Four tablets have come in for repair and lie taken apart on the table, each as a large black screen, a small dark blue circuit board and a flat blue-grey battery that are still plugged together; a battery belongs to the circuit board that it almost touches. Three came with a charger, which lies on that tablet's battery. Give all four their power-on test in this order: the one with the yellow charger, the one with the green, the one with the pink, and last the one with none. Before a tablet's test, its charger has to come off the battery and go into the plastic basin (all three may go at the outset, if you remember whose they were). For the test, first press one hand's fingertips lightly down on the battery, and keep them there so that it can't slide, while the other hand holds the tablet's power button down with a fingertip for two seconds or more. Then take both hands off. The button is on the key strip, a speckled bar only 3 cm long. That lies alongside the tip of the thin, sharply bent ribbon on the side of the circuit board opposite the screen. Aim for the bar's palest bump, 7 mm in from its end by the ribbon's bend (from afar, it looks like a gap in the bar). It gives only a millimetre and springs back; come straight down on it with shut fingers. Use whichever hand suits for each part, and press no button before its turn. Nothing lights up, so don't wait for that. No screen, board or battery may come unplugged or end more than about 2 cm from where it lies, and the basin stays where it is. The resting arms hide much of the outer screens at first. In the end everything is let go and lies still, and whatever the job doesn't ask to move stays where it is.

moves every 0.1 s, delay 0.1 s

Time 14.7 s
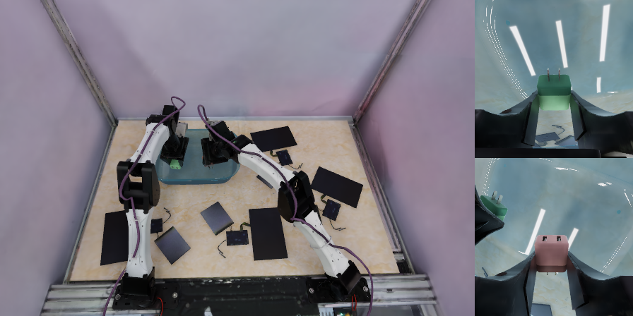C555 R476724400451575545586531541041 L445729399505598519599498487041

R491508504501504502490 L499504509505494501490
R492504503502504502490 L499501508504495502490
R492501503502503501490 L498499507504496502490
R493497503503503501490 L498498507504497502490
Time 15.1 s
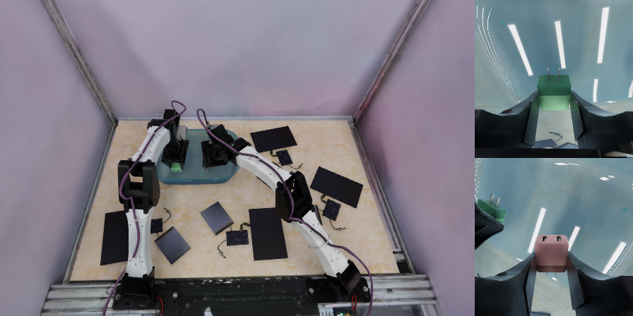C555 R476729400452576544587532538041 L445733399504598520600498490041

R493498504502503500490 L499500505503497502490
R493497504502503500490 L498501504502497502490
R492495504502503500490 L498500505503497502490
R494493502502502500490 L499500505503497502490
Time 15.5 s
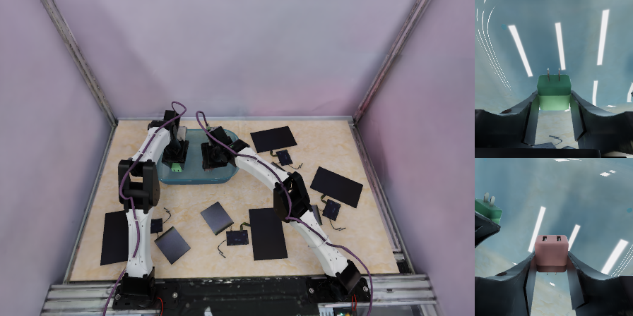C555 R475733401453577543587532537041 L445734400504598521600498491041

R495489502503502500490 L498499503502497502490
R495488501503502500490 L499496504502497501490
R495488501503502500490 L499495504502498501490
R495488501503502500490 L499495504502498501490
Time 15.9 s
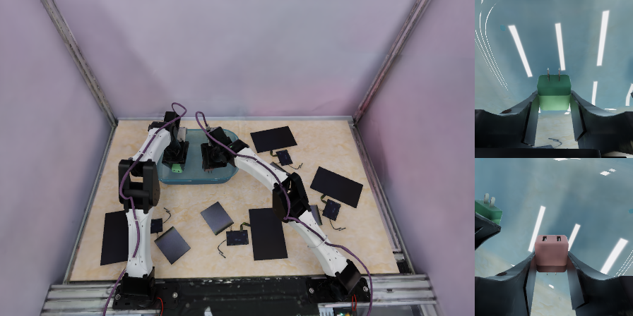C555 R475734401454577543587532537041 L445736400504598521600498492041

R495488501503502500490 L499494504502498502490
R495488501503502501490 L499495504502498502490
R496491501 L499495503
R499494501 L500495503
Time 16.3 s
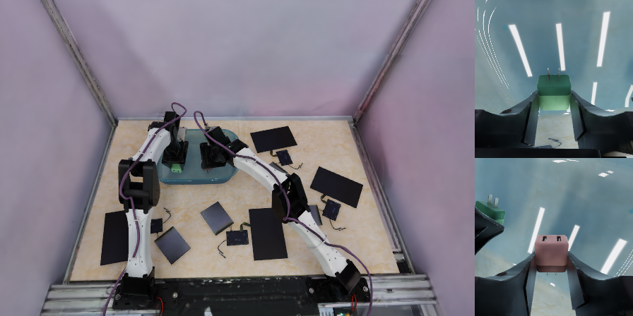C555 R474732400454577545588531536041 L444736400502598521600499493041

R500494503 L501495503
R501494503 L502495503
R500494502 L502495503
R500494502 L502495503
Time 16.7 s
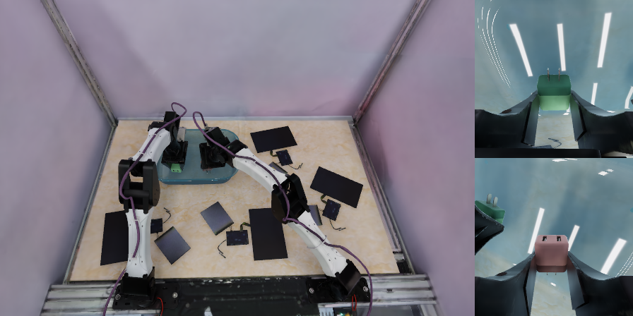C555 R474732400455577545588531535041 L444735400501598521600500494041

R500495502 L502496502
R501495501 L502497501
R501495501 L502498500
R501494501 L501499499
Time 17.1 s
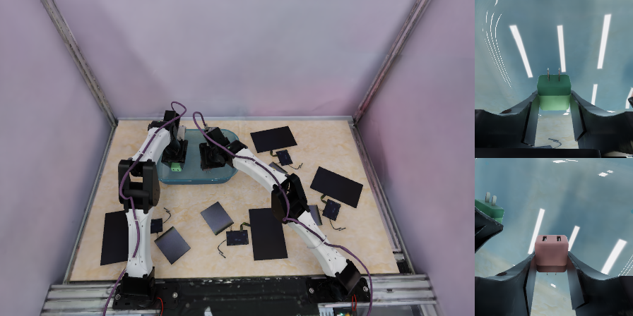C555 R474733400455577545588531535041 L444735401501597523600500494041

R500491502
R500490502
R500490502
R500491502
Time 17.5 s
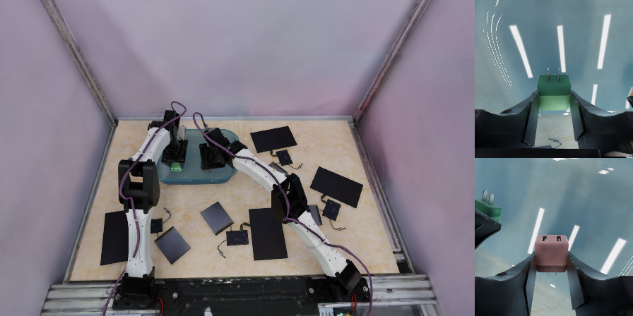C555 R474733400455577545588531535041 L444735401501597523600500494041

R500495501
hold
hold
hold
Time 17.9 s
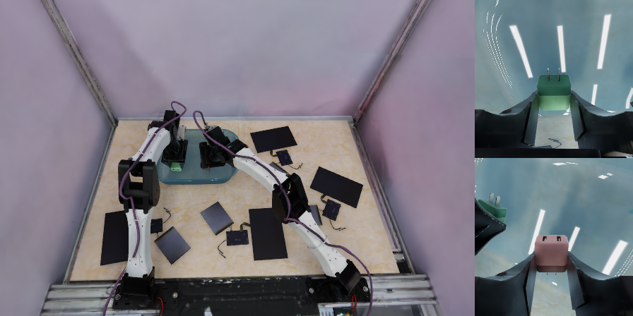C555 R474731401454576546588531536041 L444735401501597523600500494041

R501501501500499499519 L500500499500500499519
R500501500500499500519 L500499499500500499519
R500501500499499500517 L500499499500500499518
R500503499 L501498500
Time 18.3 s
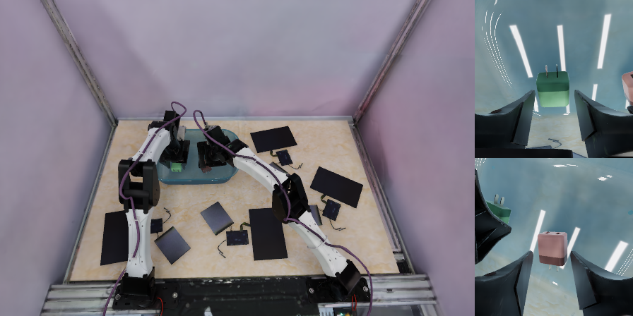C555 R473730401454576546588532536058 L444735401501597522600500494058

R500504499 L501498500
R501507498 L501498500
R502513497498500498500 L501498500
R503505496499500499500 L501492500
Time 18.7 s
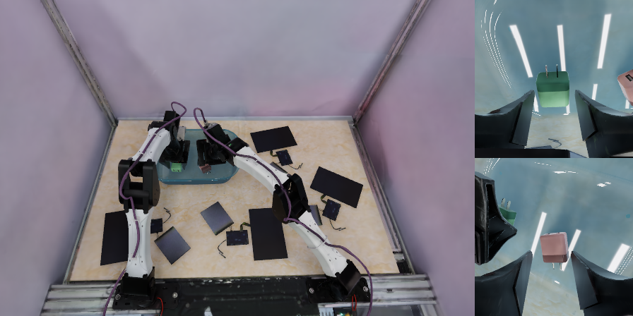C555 R473727402453574547587532536059 L444735401501597522600500494059

R502496497501500501500 L501487501
R504477497504499501500 L501476500
R503449501509498504500 L501466500500499499500
R512422504512496504500 L502453496500496498500
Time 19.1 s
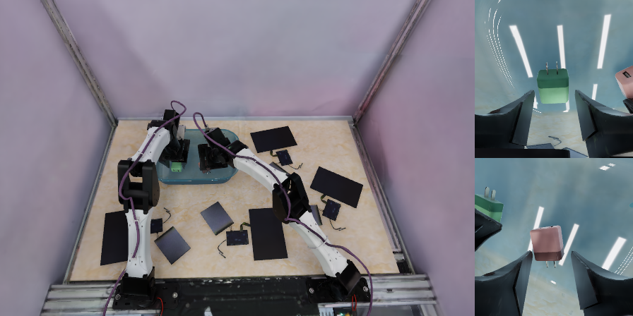C555 R475732399455578545588530536059 L444732401501597523600500494059

R511430505511496504500 L502463494499496498500
R522433502510495500500 L503459486497495498500
R533457498504495495500 L505465478496494497500
R544476492499495490500 L507467473496493497500
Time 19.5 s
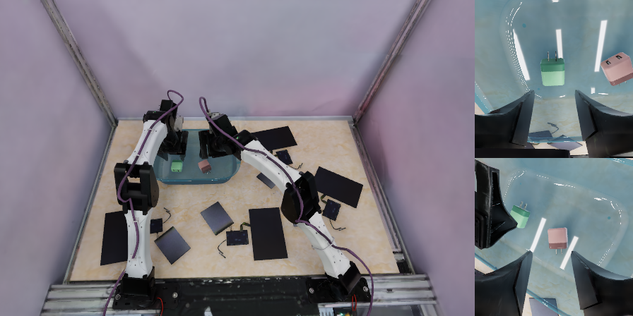C555 R477709401450569552585530542059 L444720401502597525600499497059

R549484490496495487500 L508468468496493497500
R539490489496496489500 L507477474496494497500
R538492488495495489511 L510486471496495497500
R539490487494494490511 L512495467495494497500
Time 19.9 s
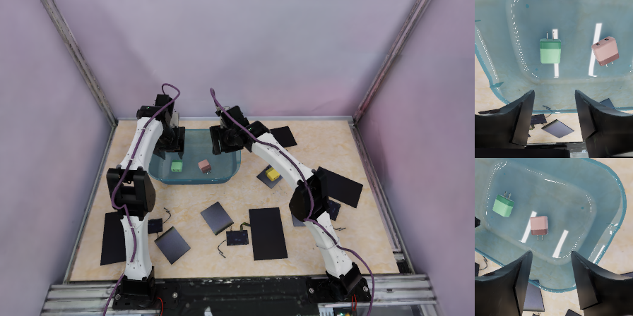C555 R490705401456575549587523543060 L445709395503596527600496503059

R545486487494493489508 L513499461494494497500
R536482489496494492500 L512496474497495497500
R540481491497494493500 L513495479500494497500
R541483489497494493500 L513498478500494497500
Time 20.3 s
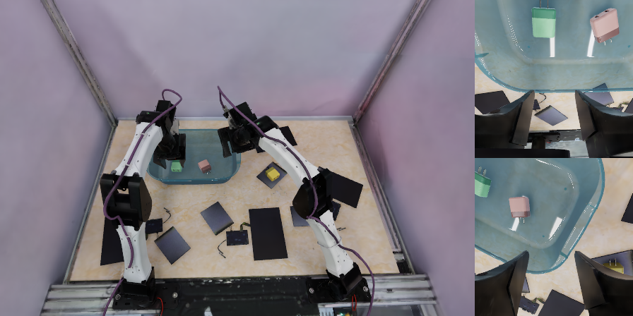C555 R502706399463583542587516546069 L448706384503597522600495507059

R546487488496493492500 L514503470498493497500
R537492487496494493500 L512503477499495497500
R539501487496494493500 L512502478500494497460
R540508486496493493500 L512504478500494497460
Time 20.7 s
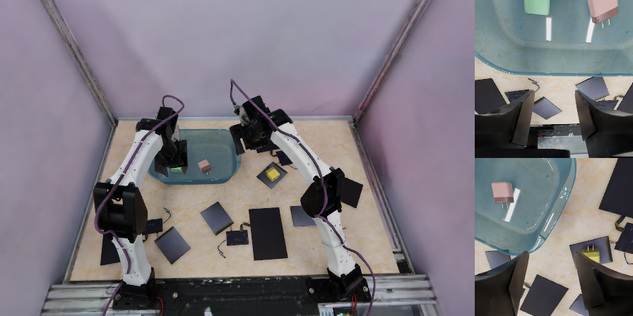C555 R512701398466585539587512549069 L451706376504598521599493511059

R545511485497492493500 L513507471499493497460
R532503491500493496500 L512506478499494498479
R531505497502493497500 L512507480499494498484
R528510499503493497500 L512508481499494497500
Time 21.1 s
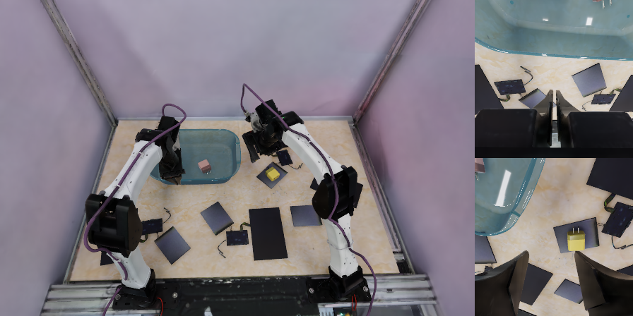C555 R527705394472590532585508552069 L455705366506597522598491516002

R532520496501492496500 L512513475498493497500
R524517496501493497500 L510511479498494498500
R518517500502494498500 L509510485499495498500
R511516502503494499500 L508511491500495498500
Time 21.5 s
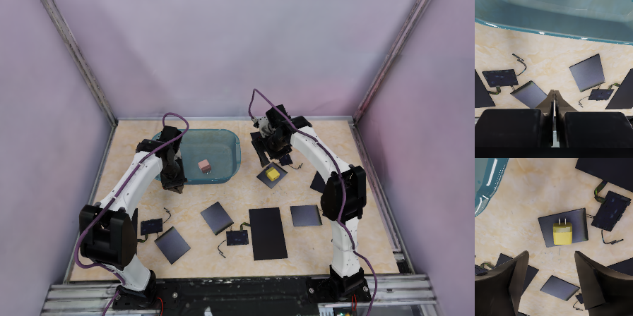C555 R537711393475592530583504556069 L457707358507597522597489520000

R508518500502495499500 L507514491499496499500
R506517499502495499500 L507514491498496499500
R505513500502496499500 L506512494498497499500
R504510500502497500500 L505511497498497499500
